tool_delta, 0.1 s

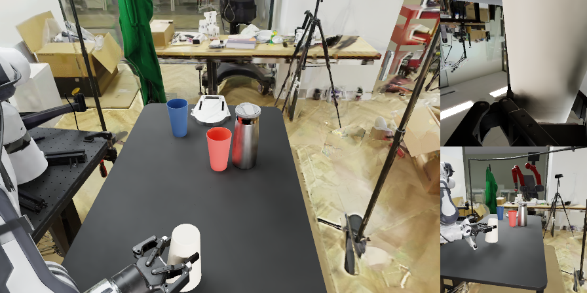R -72 574 395, 74 0 67, -67 -1 74, 66. Camera 717, 1 60 80, 100 -1 0

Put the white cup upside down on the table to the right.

R525494501500499499460
